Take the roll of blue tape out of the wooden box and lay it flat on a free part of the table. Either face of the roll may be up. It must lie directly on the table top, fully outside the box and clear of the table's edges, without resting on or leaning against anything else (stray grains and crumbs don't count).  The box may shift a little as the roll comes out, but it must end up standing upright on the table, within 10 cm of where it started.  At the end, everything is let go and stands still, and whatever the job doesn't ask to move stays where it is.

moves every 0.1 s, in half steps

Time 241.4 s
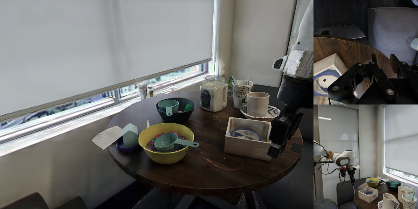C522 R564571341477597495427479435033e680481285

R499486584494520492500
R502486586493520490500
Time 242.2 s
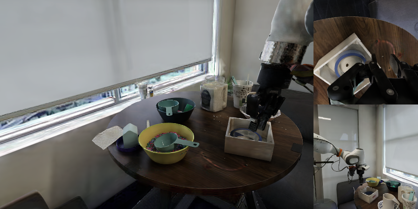C522 R564569365478597493415477453033e669478294

R502488575494516492500
R501488564495512493500
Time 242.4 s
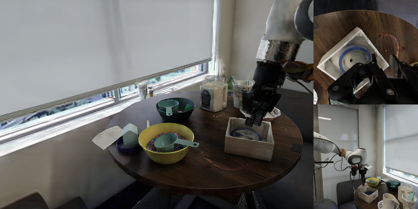C522 R564569370478597493413477456033e667478297

R502488557495508493500
R503488549497506492500
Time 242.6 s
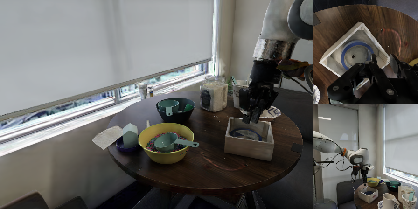C522 R564568373478597493412477458033e665478299

R504488542497506492500
R504488537498504493500
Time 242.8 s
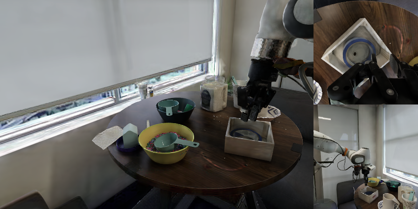C522 R564568376478597493412477459033e664478300

R504490534497504494500
R507490531497504494500
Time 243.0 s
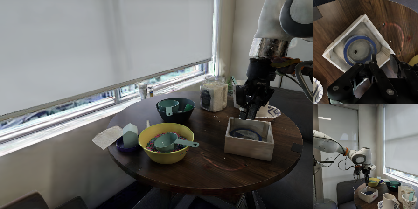C522 R564568378478597493411477460033e663478302

R508490529497504494500
R507490528498504493500
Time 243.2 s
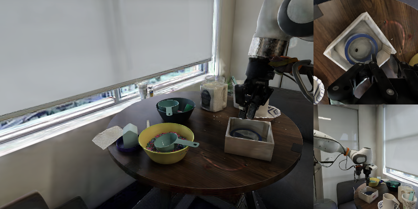C522 R564568379478597492411477461033e662478302

R505490524498502493500
R505492518498502493500
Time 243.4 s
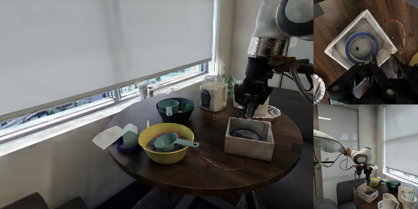C522 R564568381479597492411477461033e662478303

R506492514
R507492510
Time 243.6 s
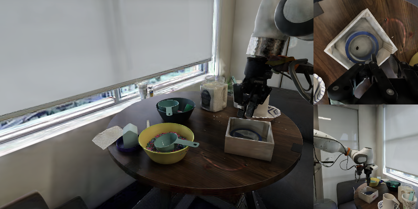C522 R564568381479597492411477461033e661478304

R507492510
R509492508
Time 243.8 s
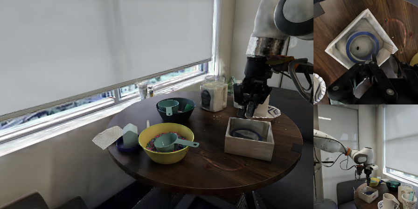C522 R564567381480598492410478462033e661478304

R506492508
R503496506
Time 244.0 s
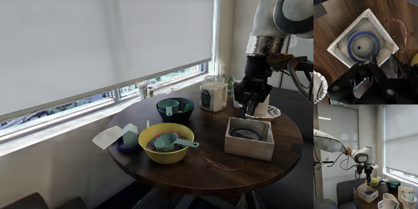C522 R564567382481598492410479462033e661478304

R502498504
hold
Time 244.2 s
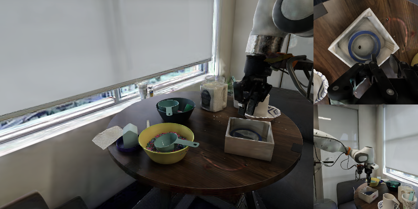C522 R565566382481598492410479462033e661478304

hold
hold
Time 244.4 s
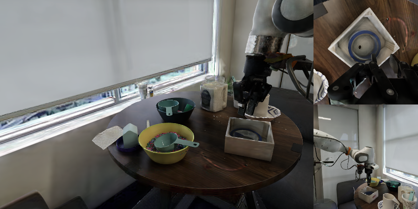C522 R565567382481598492410480462033e660478305

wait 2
R484526494501490501500
R470550488501480501500
R468550490501480501500
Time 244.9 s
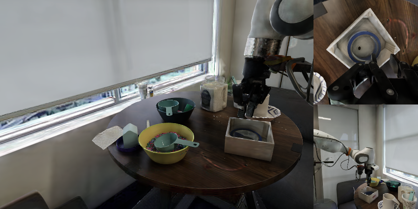C522 R564569382483598490411480459033e659478306

R471568493502486504500
R477578498503490506500
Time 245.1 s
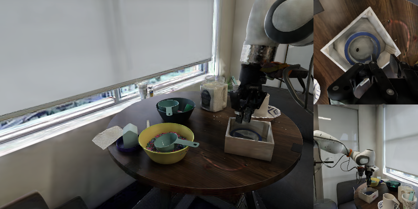C522 R562573381484598489412481457033e657478308

R480588495503494506500
R480592489503494506500
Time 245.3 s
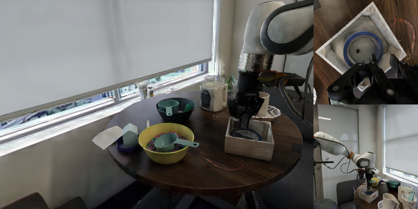C522 R562580382484598489412481457033e655479310

R478582485503496506500
R478570485503496508500
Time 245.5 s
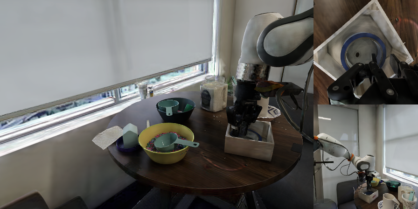C522 R561585381485598489412482456033e654479311

R483554489503496508500
R487542491503496508500
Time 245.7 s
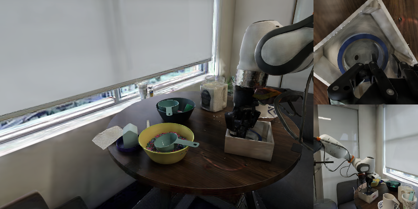C522 R560590381485598490412482456033e652480313

R490530490503496508500
R490524490503496508500
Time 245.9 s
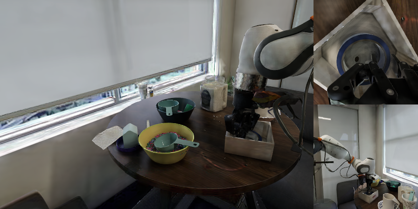C522 R560592381485598490412482456033e651480314

R490516490502496510500
R490512490502498510500
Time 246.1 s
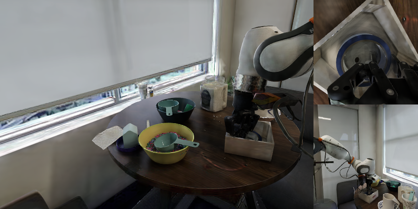C522 R560593381485598490412482456033e651480314

R490508490502498510466
R490506490500498508466
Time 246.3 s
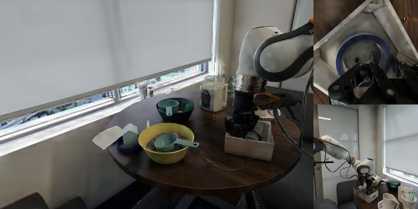C522 R560593381485598490412482456026e651480314

R491502489500498508469
R493502490502498507480
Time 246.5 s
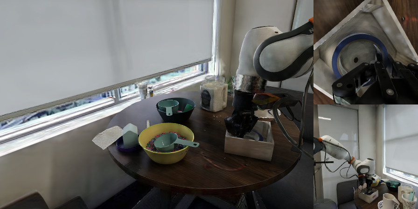C522 R560593381484598490412481456016e651480314

R495488490504498501484
R497474489507498498484
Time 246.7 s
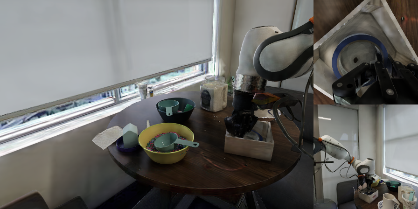C522 R559592381484598490412481456016e651480314

R500442489512498487484
R504410487516498477490
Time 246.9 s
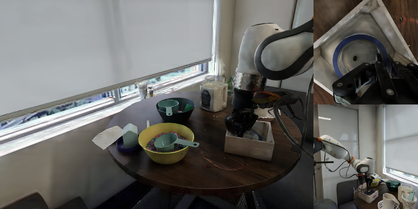C522 R559589380487599492412485454014e651480313

R501378496516500474490
R498360509516502474486
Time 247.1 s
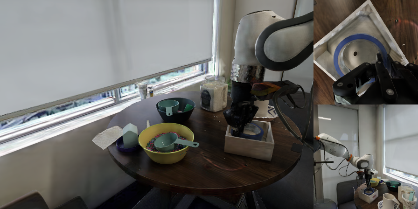C522 R559581380494600496412493453013e652479311

R499394513511502483486
R500436511507502490487
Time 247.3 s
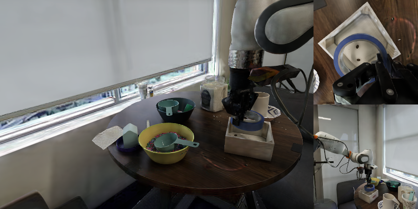C522 R559574381497600499412497453013e653479310

R502476504503502494490
R504494501503502494490
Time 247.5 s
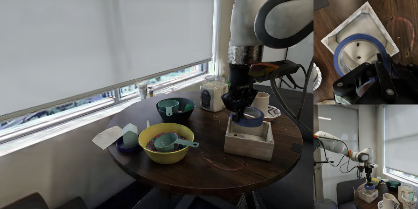C522 R559571381498600499412498453013e653479310

R504498498
R503498500
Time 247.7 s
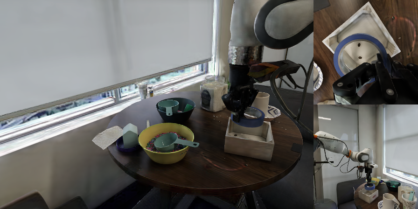C522 R559571382499600500412499453013e653479310

R500496497
R499496499
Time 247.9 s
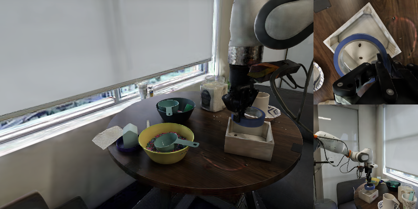C522 R559571382500600500411500454013e653479310

R496496499
R497498500
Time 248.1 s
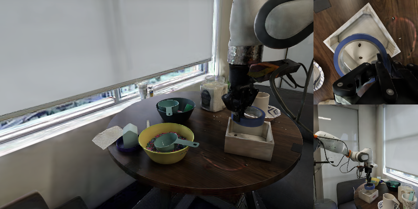C522 R559571381500600500411500454013e653479310

hold
hold
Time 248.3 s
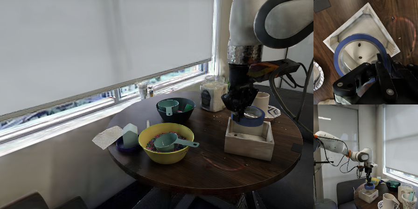C522 R559571381500600500411500454013e653479310

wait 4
R493500529499494501490
R485500557497488503490
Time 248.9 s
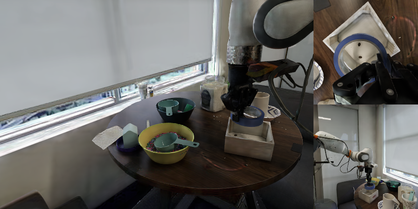C522 R558570382500600500412500453013e652479311

R479502581496482504490
R478504600496478504490
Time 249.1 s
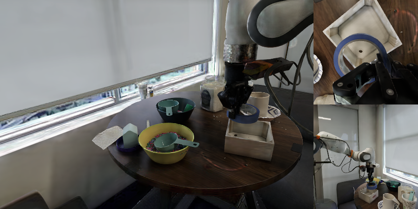C522 R557570388499600500413499450013e650480314

R477506607493476505490
R474506604493476505490
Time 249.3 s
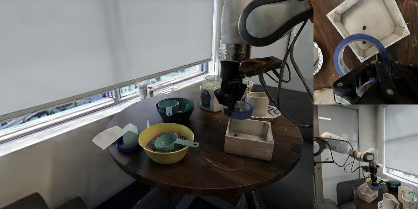C522 R556570393498600500415499447013e647481317

R470506603492476506490
R467508600493476507490
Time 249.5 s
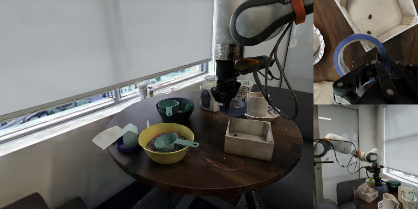C522 R555571403498600499419498442013e643484323

R466508596492476509490
R468530582492478509490
